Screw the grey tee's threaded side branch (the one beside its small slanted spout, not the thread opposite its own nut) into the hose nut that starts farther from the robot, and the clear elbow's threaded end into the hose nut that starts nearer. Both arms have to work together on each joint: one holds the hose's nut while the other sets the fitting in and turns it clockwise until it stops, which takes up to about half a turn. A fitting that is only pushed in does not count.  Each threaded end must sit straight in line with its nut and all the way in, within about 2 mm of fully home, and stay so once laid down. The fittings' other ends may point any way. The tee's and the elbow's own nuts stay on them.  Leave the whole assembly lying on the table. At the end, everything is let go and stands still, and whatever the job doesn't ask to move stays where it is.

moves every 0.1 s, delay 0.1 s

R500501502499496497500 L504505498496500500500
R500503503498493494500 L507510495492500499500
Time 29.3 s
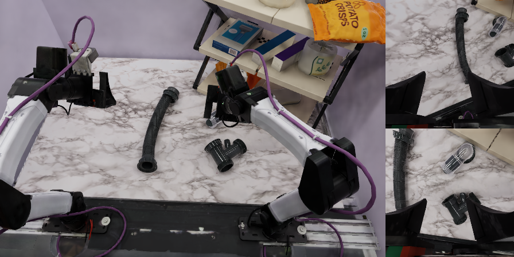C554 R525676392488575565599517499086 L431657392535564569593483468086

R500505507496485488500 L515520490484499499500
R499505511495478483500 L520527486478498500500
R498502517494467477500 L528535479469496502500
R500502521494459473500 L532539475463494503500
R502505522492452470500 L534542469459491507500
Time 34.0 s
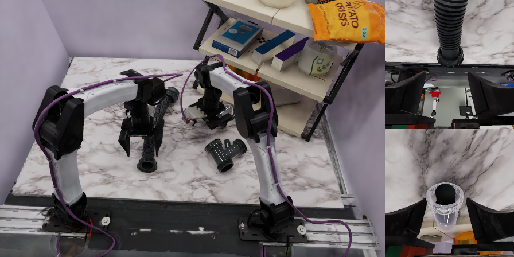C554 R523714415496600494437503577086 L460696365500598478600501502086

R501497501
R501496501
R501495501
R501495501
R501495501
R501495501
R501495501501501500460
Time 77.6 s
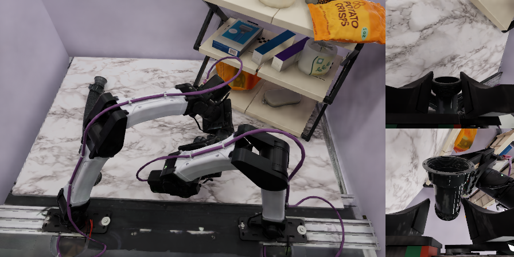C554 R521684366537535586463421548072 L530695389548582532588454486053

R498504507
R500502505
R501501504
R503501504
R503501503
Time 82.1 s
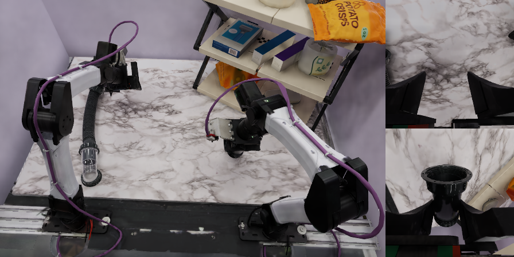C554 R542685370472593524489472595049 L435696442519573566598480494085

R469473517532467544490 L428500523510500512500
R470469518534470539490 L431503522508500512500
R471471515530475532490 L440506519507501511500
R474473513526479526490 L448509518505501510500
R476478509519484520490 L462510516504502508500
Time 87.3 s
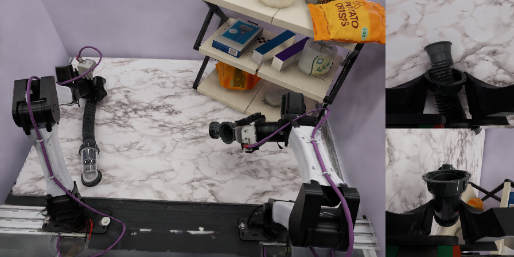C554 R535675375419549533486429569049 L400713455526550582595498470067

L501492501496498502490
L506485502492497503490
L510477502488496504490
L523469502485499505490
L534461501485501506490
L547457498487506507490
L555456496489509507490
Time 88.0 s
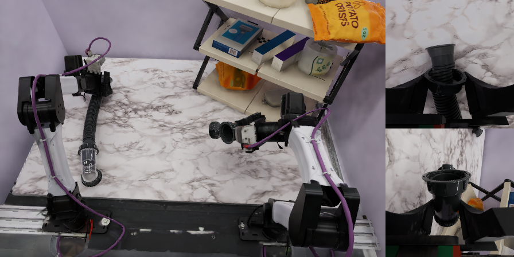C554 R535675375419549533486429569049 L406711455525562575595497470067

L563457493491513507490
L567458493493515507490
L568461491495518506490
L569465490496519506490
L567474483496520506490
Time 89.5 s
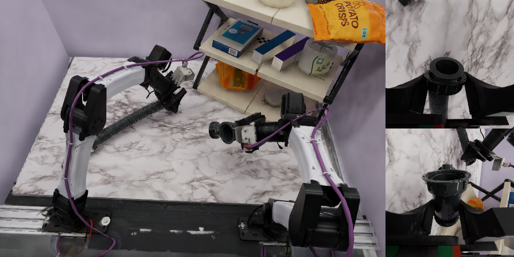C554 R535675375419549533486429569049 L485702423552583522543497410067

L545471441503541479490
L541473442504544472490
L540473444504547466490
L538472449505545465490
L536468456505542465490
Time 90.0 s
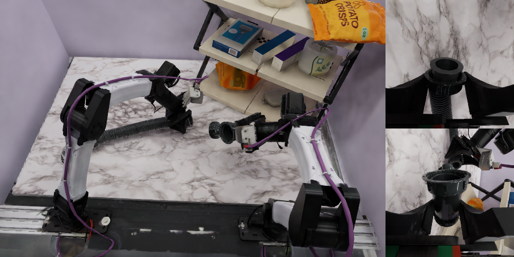C554 R535675375419549533486429569049 L496706401568573491500488401067

L532467465505534468490
L527471470504528473490
L519478477501519481490
L512483482499513486490
L509486485498509490490
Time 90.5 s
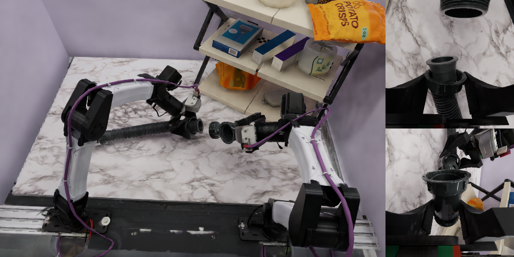C554 R535675375419549533486429569049 L503701394578557472468497405067

L507486487497507492490
L506486488497506493490
L506486488496506493490
L506487489496505494490
L505488491497504495490
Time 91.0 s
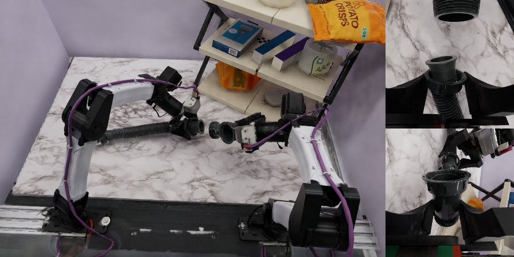C554 R535675375419549533486429569049 L504701392579553468463499407067

L505490495498502496490
L504492499
L503493502
L502495503
L501496504
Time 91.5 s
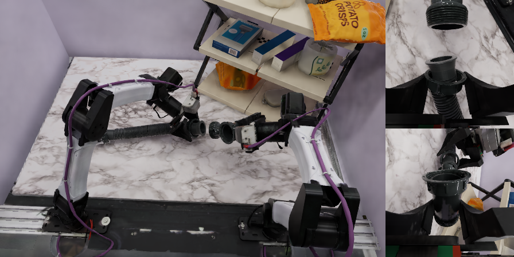C554 R535675375419549533486429569049 L505699389579549464460498408067

L500497503
L500498502
L500499502
L499499502
L500499502
L500499502
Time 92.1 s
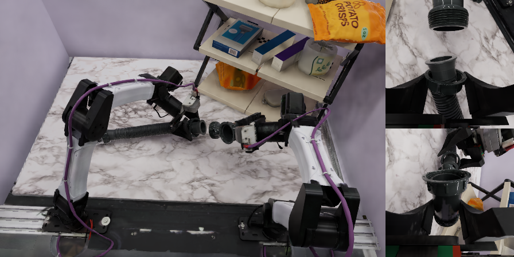C554 R535675375419549533486429569049 L505698389580549464460498408067

L500499502
L500499502
L500499502
L500499502
L500499502
R496502500501502501490 L500499502
R493505501502503501490 L500499502
R485510503504506502490 L500499502
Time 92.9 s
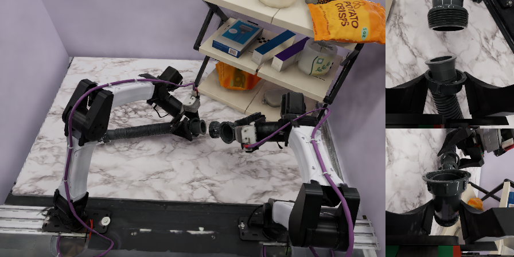C554 R534675376419548534486428568049 L505698389580549464460497408067

R479518502504509503490
R478521506503510503490
R481517513504511503490
R486512521503511502490
R488510522503510502490
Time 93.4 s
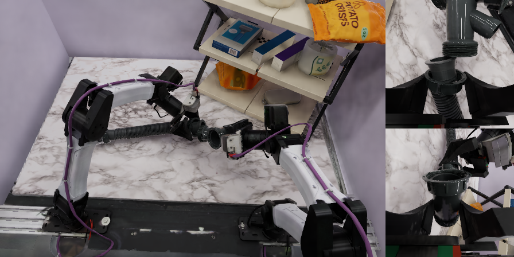C554 R525680375419545537489425566049 L505698390580548464460498408067

R489511521502509501490
R489513518501507501490
R488513517501506500490 L499499497
R487514516501505500490 L501498494
R487514515502505500490 L504497490497503499490
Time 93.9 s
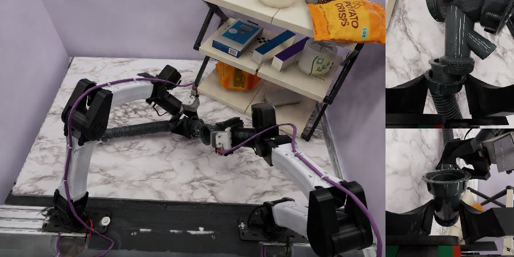C554 R519683380420544541492425566049 L504699393580552469463500407067

R487515514501505500490 L507495486497504497490
R490514511501505500490 L510493483496505496490
R492513509501504500490 L513490480495506494490
R496511506501504501490 L516488476494508493490
R498510504501503500490 L517487474493508492490
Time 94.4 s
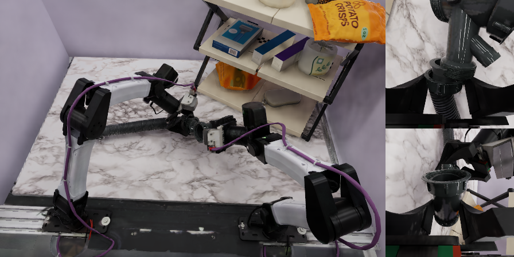C554 R515686384421544542493425565049 L500701397578557474468501405067

R499509503501503500490 L518486473493509491490
R499508502 L519486472493509491490
R499508502 L519486472493509491490
R499508502 L519486472493509491490
R499508502 L519486472493509491490
R499508502 L519486472493509491490
R499508502 L519486472493509491490
R499508502 L519486472493509491490
R499508502 L519486472493509491490
R499508502 L519486472493509491490
R499508502 L519486472493509491490
R503506499 L519486472493509491490
R507504497 L519486472493509491490
R514499493 L519486472493509491490
R522495488 L519486473493509491490
R526491485 L518486475493509490490
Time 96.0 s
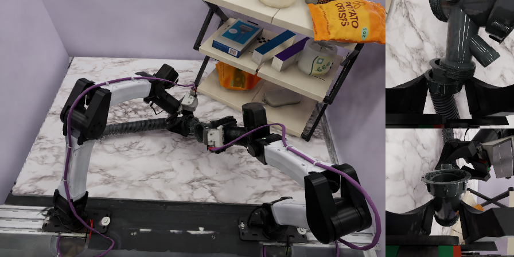C554 R516685383421544543494425566049 L501702396577558473467500406067

R527489482 L513487481494507492490
R526490479 L505491492496503494490
R526489477 L499494501499500496490
R522489480499497500490 L495500508
R516488482500496501490 L492504512503497502490
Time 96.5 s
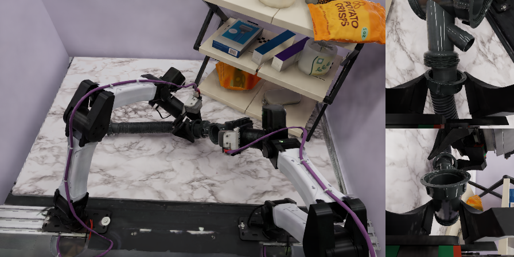C554 R527681379423544547496424565049 L507697387579547461458497409067

R506492486500496501490 L492506512504496503490
R501496489500496501490 L493506511504497503490
R498497492500497501490 L493506510504497504490
R498496496 L493507507503497504490
R499495498 L494507505502498505490
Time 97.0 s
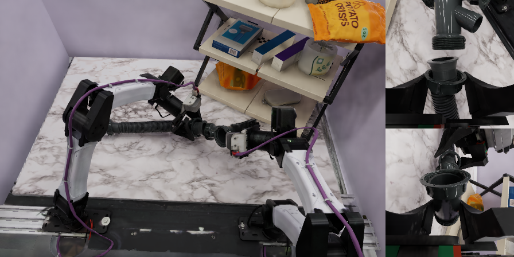C554 R531679375423545545495425566049 L507696388581545462458499409067

R499494499 L494508504501498504490
R500494499 L495508502500498504490
R500495500 L495507501499498504490
R500497500 L496506499498499503490
R500500501 L497505498498499502490
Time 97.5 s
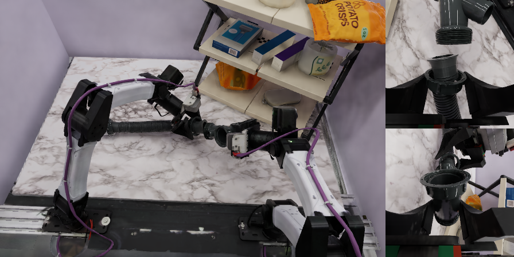C554 R531678375422543545495424565049 L506697390580549465459501409067

L498504497497500501490
L498503497497500501490
L499503496497500501490
L499503496
L499503496
L499503497
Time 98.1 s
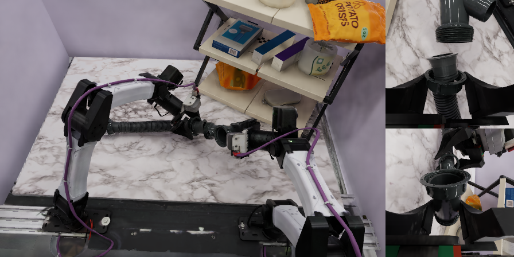C554 R531678375421543545495424565049 L506697390580549465460501408067

L500503497
L500503497
L500502498
L500502498
L500502498
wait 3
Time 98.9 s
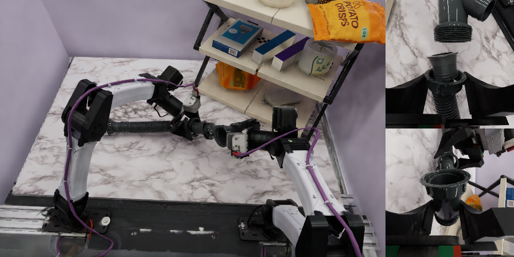C554 R531678375421543544495424565049 L505698389579549465460499408067

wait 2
R503499498498501501490 L504500499498499497490
R507498496495502502490 L507501499496498495490
R514496491489505504490 L513501498493495490490
R518493485483506506490 L519498500492493486490
R521493479478507508490 L521494502494488485490
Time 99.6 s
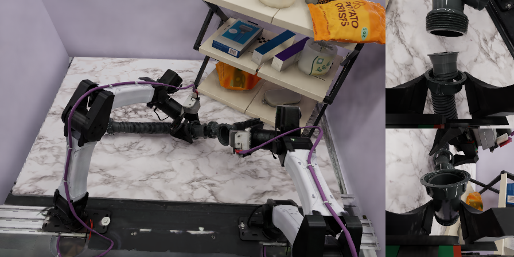C554 R534676375423544547499426568049 L506701387581546464463492407067

R521495474474507510490 L524486505498484484490
R519499470471506511490 L525477509503480486490
R516500467471506512490 L527467513508477487490
R508501468475503512490 L528463517512476489490
R502500470480502511490 L528464517513477490490
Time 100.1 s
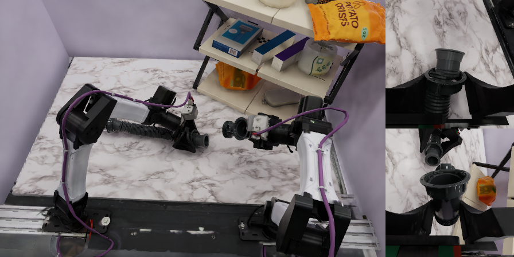C554 R546673372427549547515445582049 L507708384589538476483481403067

R494500475486499509490 L528466513513487492490
R491499480490498507490 L526469509512496495490
R490498485493498506490 L523471504511505498490
R491498488495499506490 L523471501511512499490
R492498490496499506490 L524471498512518500490
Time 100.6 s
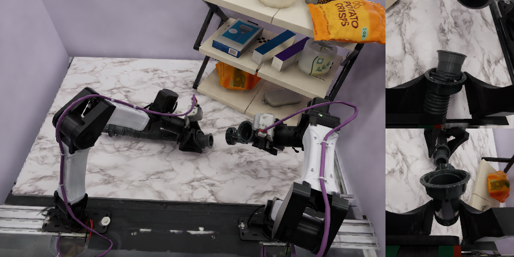C554 R548673368425552542518455587049 L512705383591539485491484402067

R493498491496499505490 L522476492511522500490
R493498492496499505490 L516486489508520501490
R496499494497500503490 L513495486506518501490
R497499497 L510498488505514500490
L510495493505510498490
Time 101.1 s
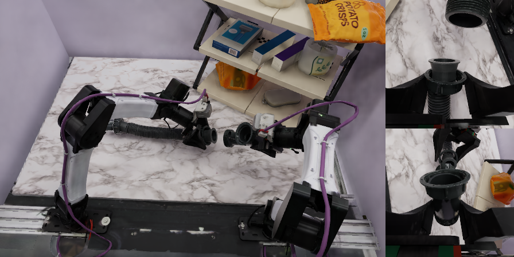C554 R546673366423550540519459589049 L516699382586543473475489404067

L511491498506507496490
L512489501506505495490
L513489502506504495490
L513488503506504494490
L512489503505504495490
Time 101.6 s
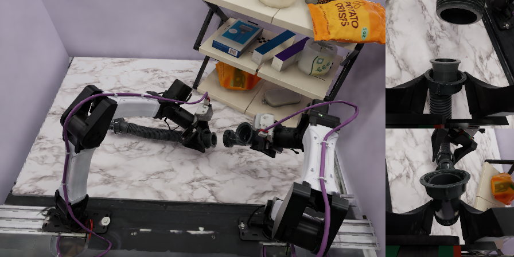C554 R546673365423550539519459589049 L515701379583545468470488405067

L510492502504503495490
L507495500503502497490
L503498499
L502498501
L501499502
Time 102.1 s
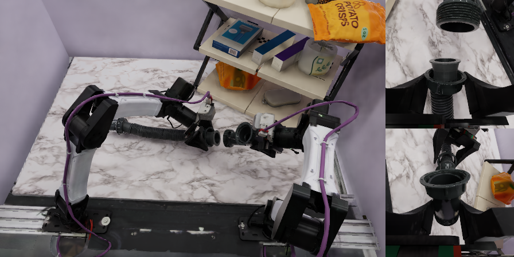C554 R546672365423549540520459589049 L518698379584544467467492406067

L501499502
hold
hold
hold
hold
